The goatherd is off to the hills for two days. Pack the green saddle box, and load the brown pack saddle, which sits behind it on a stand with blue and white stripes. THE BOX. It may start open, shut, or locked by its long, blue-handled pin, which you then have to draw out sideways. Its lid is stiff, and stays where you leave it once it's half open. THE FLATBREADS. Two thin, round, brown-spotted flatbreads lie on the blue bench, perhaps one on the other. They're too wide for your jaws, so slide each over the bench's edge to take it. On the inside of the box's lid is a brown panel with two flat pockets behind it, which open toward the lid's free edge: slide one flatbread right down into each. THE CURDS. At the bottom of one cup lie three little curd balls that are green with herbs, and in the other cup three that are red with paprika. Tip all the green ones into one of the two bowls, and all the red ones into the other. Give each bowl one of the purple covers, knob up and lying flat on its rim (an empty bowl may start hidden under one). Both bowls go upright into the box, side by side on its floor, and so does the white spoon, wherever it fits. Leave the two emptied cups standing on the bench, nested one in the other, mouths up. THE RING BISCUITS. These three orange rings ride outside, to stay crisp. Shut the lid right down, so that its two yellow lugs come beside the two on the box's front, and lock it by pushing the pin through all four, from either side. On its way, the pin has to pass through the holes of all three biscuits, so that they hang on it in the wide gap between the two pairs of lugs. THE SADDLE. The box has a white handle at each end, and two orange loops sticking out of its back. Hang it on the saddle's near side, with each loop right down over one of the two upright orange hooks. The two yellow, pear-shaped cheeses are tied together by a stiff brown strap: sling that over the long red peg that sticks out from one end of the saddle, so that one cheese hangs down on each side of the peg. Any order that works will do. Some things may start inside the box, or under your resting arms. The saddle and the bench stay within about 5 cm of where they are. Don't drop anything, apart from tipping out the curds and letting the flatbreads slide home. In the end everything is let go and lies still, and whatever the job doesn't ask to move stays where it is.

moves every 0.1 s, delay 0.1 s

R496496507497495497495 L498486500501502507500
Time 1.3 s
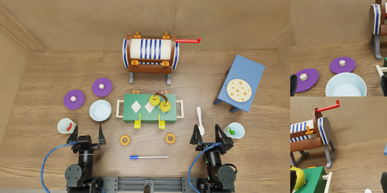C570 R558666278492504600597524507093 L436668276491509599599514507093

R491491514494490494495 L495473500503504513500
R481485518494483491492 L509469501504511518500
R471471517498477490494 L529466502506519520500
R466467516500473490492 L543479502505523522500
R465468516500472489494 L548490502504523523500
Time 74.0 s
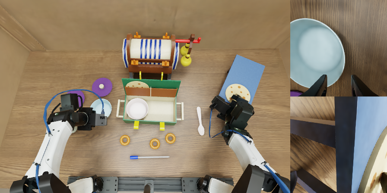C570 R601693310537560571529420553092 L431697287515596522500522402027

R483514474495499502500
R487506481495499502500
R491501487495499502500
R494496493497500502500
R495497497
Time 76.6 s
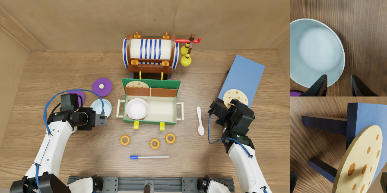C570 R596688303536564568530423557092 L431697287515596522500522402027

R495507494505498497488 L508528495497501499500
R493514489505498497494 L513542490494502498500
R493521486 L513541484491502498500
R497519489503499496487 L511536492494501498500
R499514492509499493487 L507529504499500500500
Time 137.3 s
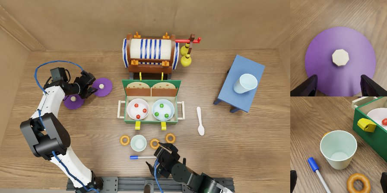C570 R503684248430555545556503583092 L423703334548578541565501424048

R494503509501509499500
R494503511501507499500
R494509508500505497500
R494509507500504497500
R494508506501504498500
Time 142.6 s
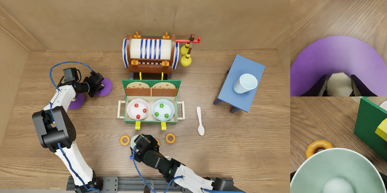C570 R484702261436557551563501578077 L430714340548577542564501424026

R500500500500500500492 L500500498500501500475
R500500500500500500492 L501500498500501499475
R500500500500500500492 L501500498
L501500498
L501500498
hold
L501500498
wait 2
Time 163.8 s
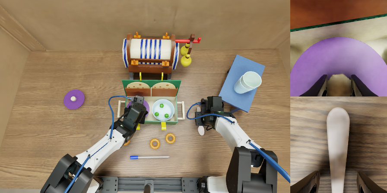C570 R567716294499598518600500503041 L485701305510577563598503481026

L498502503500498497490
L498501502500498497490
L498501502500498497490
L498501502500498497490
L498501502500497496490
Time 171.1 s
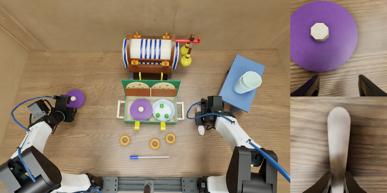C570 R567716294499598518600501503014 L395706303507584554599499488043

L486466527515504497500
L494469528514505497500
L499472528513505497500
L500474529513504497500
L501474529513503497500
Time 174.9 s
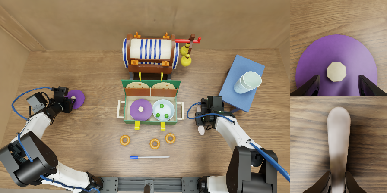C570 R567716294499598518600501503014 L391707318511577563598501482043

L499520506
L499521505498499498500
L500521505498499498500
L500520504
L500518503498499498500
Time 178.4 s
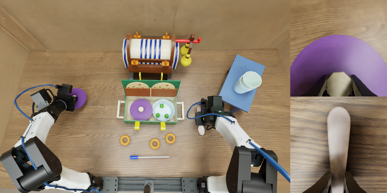C570 R567716294499598518600501503014 L401699317512578562598500481026

L540481481498498499490
L540489480497498498490
L540490481497498499490
L541491481497498499490
L528493485498497500490
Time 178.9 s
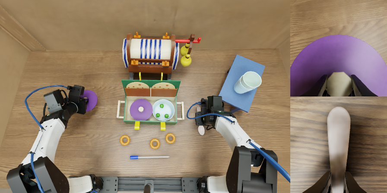C570 R567716294499598518600501503014 L419694312514579559598498479026

L527493485498497500490
L530494484498496500490
L538494482498497500490
L526493485499497500490
L524494485498496500490
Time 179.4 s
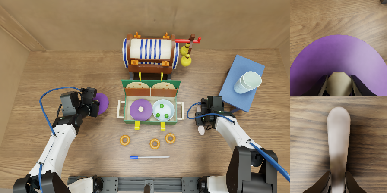C570 R567716294499598518600501503014 L434692308515581557598497479026

L527495483497496500490
L536495481497497500490
L524495486499496500490
L522492488500495500490
L526491488500495501490
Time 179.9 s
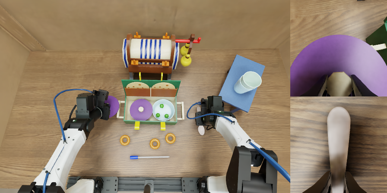C570 R567716294499598518600501503014 L447691304515583554598496479026

L534488487500497500490
L522489490500496500490
L521491492500495501490
L526491493499495501490
L535491492499496501490
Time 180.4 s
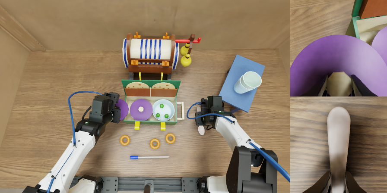C570 R567716294499598518600501503014 L461691299515585550598496478026

L522490498500495500490
L521491500500494501490
L525491500500494501490
L536489500500496501490
L522489502501495501490
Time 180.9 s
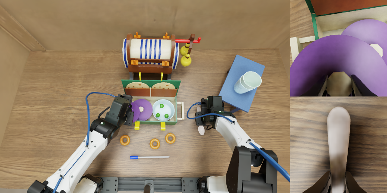C570 R567716294499598518600501503014 L475690296514587547598496478026

L521489504501494501490
L525488504500495501490
L536488504500496500490
L524489504501496500490
L523489505501495500490
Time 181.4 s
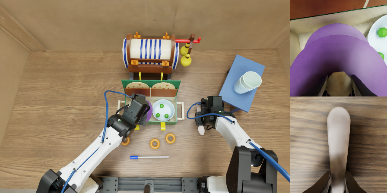C570 R567716294499598518600501503014 L490689296513589544598496479026

L526488506500495501490
L537487508501496501490
L525489506501497500490
L521490506501496500490
L519490506501496501490
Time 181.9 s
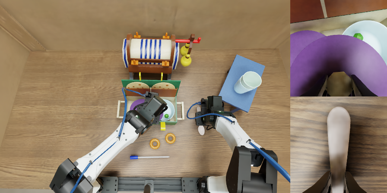C570 R567716294499598518600501503014 L503687297512590542598496481026

L524490507501497500490
L520492505
L513492505
L508496506502498501490
L505499506502498501490
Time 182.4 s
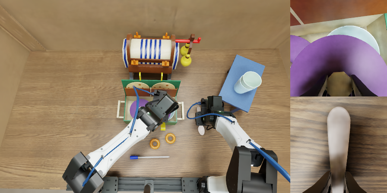C570 R567716294499598518600501503014 L512686298512590541598495482026

L502501506
L502501506
L504499507503499501490
L505498507503499500490
L504497507503499500490
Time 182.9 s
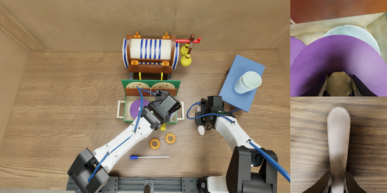C570 R567716294499598518600501503014 L513690299511591540598496483026

L502495506503499500490
L501493505503499500490
L501492505503499500490
L501492505503499500490
L500494504
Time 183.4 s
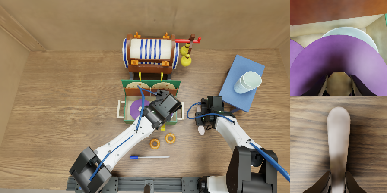C570 R567716294499598518600501503014 L514690300511591540598496483026

L499497502
L499498501
hold
hold
hold
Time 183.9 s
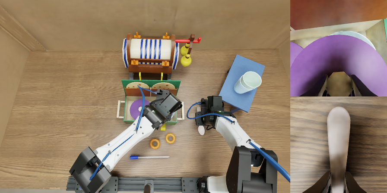C570 R567716294499598518600501503014 L514689301510590542599496483026

hold
L493511501499499501490
L486523503497498502490
L485530504497498503490
L483537502496499504490
L487529499499500504490
L490518494502502503490
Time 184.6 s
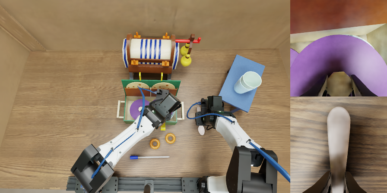C570 R567716294499598518600501503014 L515693303512589544599495484026

L490512493504502503490
L488509493505502503490
L490504493507502503490
L490499493508502503490
L488500494508502503490
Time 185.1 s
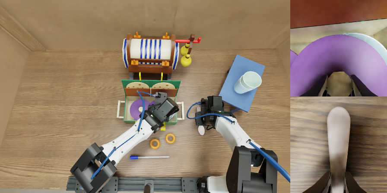C570 R567716294499598518600501503014 L513698303511586550599496484026

L486500494508501503490
L484501494508501503490
L483501494508501504490
L481501496506501504490
L480500497504500504490
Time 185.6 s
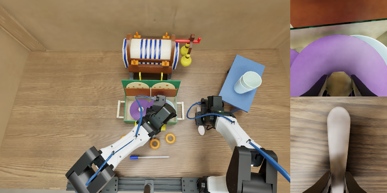C570 R567716294499598518600501503014 L511699303512579560599498484026

L481499499502500503490
L481498500502499503490
L483498500
L481498500
L479498500501500501490
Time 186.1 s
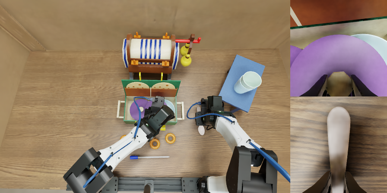C570 R567716294499598518600501503014 L509699303510578562599500484026

L481498499
L484498500
L488498500
L488498500
L489498499
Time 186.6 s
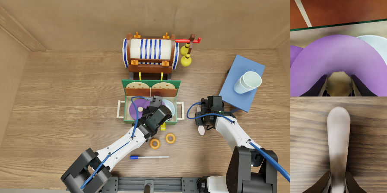C570 R567716294499598518600501503014 L507699303510577563599500484026

L489498499
L489498499
L491499499
L494500499
L498501499
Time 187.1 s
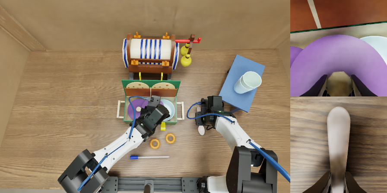C570 R567716294499598518600501503014 L505698304510577563599500484026

hold
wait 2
L511501499501501500490
L522501499501502500490
L527501500
L531501501
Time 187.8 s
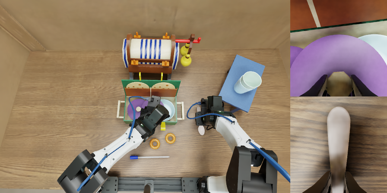C570 R567716294499598518600501503014 L506698303511577563598501483026

L530503501501500501490
L528504501
L526504501
L524504502
L523505502
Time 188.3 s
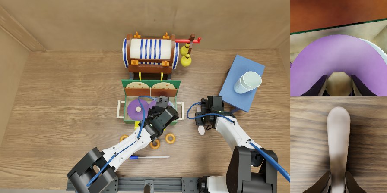C570 R567716294499598518600501503014 L514698303512577563598501480026

L522506501
L516509499500499502490
L511512497
L508511498
L507511498499498502490
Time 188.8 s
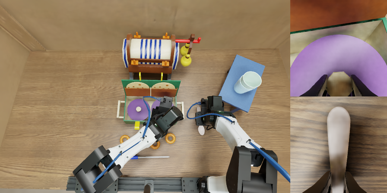C570 R567716294499598518600501503014 L518699303511577563598502481026

L506513497
L507514497
L507514497
L507510499500499500490
L506506502500499499490
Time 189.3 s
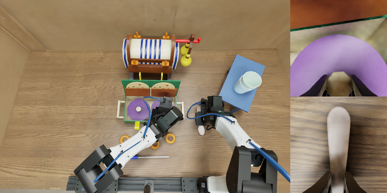C570 R567716294499598518600501503014 L518700303510577563598503482026

L505507501
L505508500
L506508499
L506508499
L506508499
L505508499
L504508500
L504505500
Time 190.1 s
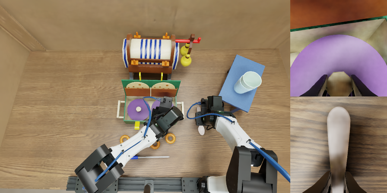C570 R567716294499598518600501503014 L518701304510577563598502482026

L504501500
L503500499
L502500499
hold
hold
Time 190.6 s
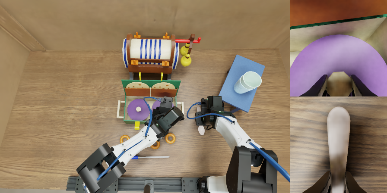C570 R567716294499598518600501503014 L519702304510577563599502483026

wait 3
L501500500500500500518
L501500500500500500518
L501500500500500500515
hold
hold
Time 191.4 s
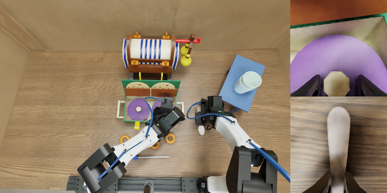C570 R567716294499598518600501503014 L519702304510577563598502483042

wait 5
R500489505503500499490 L503485499502500498500
R500478511505500499490 L507470497504501497500
R498462513506499499490 L507453490505502496500
R496448516509497500490 L505437483505502495500
R490446513508491500490 L496441477504505496500
R484450509506486500490 L487455474502508498500
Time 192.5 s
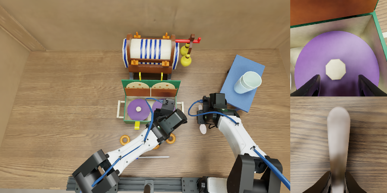C570 R567706295499598518600500504014 L519693299510577563598503480042

R484466507505487500490 L486476478500508500500
R480468506505483500490 L477496474497513505500
R476465503504479500490 L471505472496518507500
R470460503504474500490 L467506466495524508500
R467459505505472501490 L469502465496527507500
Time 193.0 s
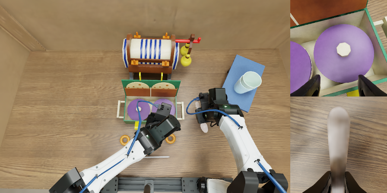C570 R561694295496598517597500523014 L512685290516578560595505469042

R464468504504472501490 L472502464496529506500
R462476502502472501490 L474505462495530506500
R459482500502472501490 L474508461495531507500
R457486500501472502490 L475510461495531506500
R454492500500472502490 L476511461495531506500
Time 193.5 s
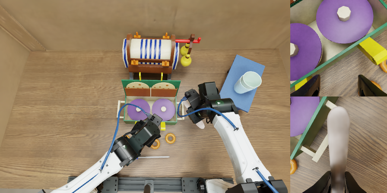C570 R548684295490598516583499555014 L500685277527583549580509441042

R453496500500473502490 L476512460495532506500
R452498499500473501490 L477514460495532505496
R453498499500473501490 L477514459495533504500
R453497499500473501490 L478516459494533504500
R453498499500473502490 L479516459495533504500
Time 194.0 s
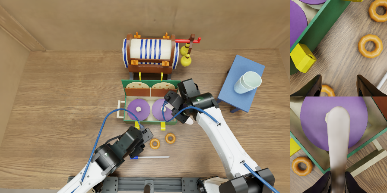C570 R530682295485598511559500581014 L488689263532589532555510417039

R452497499500473502490 L479517458495533503500
R452498498500473502490 L479517458495533502500
R452498498500473502490 L480517460495532502500
R454498497500473502490 L483517462495530501500
R467498497500480502490 L490513472497523499500
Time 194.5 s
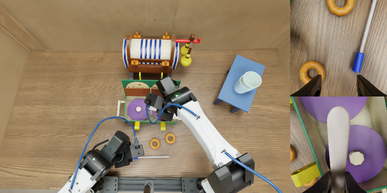C570 R512682295482598506528500596014 L477695248532594512523505403039

R471500497500482502490 L498518480497517498500
R473501497500484501490 L502522484497513498500
R471502497499484501490 L503525484496510498500
R479502496499488501490 L502519485496508498500
R486506497499492501490 L502511487496506498500
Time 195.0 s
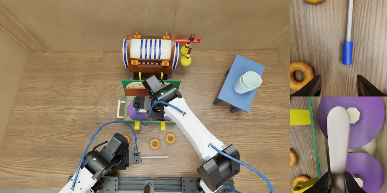C570 R502682295481598502508500600014 L474701244531595505508503400039

R491509497499495501490 L503507489497505497500
R492511496498496500490 L503506490497505497500
R492513495498496500490 L503506490498504497500
R493515495498496500490 L503506491498504497500
R495516494497496500490 L503504492498503498500
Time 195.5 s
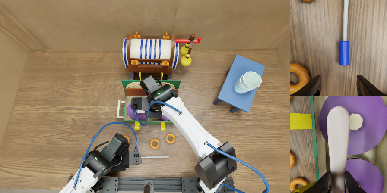C570 R500683295481598502503499600014 L474702243531595503505501400039

R496518492496496499490 L503501496499502498500
R496517492496497499490 L502500498
R496514492497497499490
R496511492497498500490
R497509493497498500490
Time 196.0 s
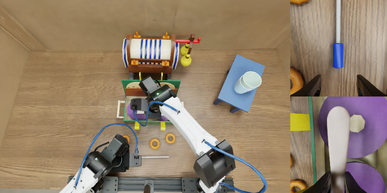C570 R499686295481598501501499600014 L475703241533594500503499400039

R497509493497498500490
R497508493497498500490
R497507494498498500490
R498505496
R499502498
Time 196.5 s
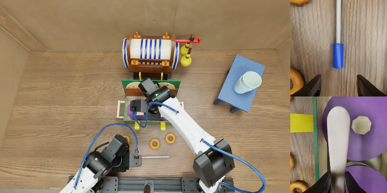C570 R499688294481598499500501600014 L475703241533594501503500400039

hold
hold
hold
R501509500499500499490 L503513500
R501516499 L505524500500500501500
R502519499499501498490 L503529496497499503500
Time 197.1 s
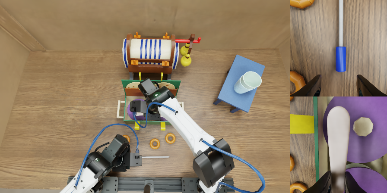C570 R498689293481598498499501600014 L477705242535593503502503400039

R502517499 L502526496497498504500
R501514500 L503521499498498503500
R501512500 L504517501499497502500
R502510500 L502515500498497502500
R502508500 L500512499498497502500
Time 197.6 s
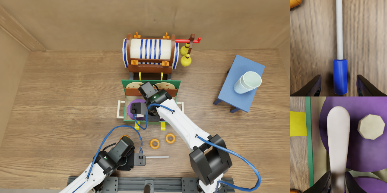C570 R498696293482598497499502600014 L480714242535594502500502400039

R501507501 L499508499498498502500
R500508501 L498505499498498502500
R500508501 L498504499499498502500
R500509501 L498503500499498502500
R501506501 L497503500499498502500
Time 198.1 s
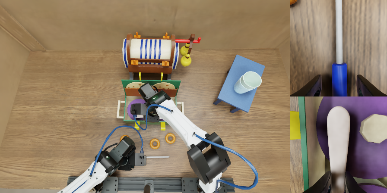C570 R498700293482598497499502600014 L480715242535594501501501400039

R501504501 L497503500499498502500
R502501501 L498502500
R501500502 L498501500
hold
R501500501501501499514
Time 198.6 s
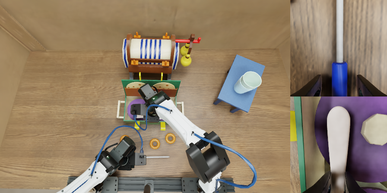C570 R498701293482598497499503600014 L480716242534594501502501400039

R501500502501501500512
R501500501501501499509
R502500501
R502500501
hold
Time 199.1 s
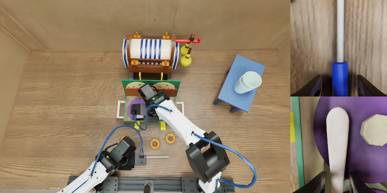C570 R498701293482598498499502600025 L480716242534594502503501400039

hold
hold
hold
hold
hold
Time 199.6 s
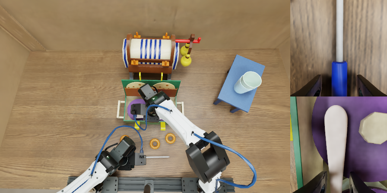C570 R498701293483598498500502600025 L480716242533594501503500400039

hold
hold
hold
L501500500500500500461
L501500501500500500461
L501500500500500500486
L501500500500500500486
L500500500500500500486
L500500501
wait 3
R500489504502501502500 L505489505502500498490
R500478509504501503500 L509479509504500496490
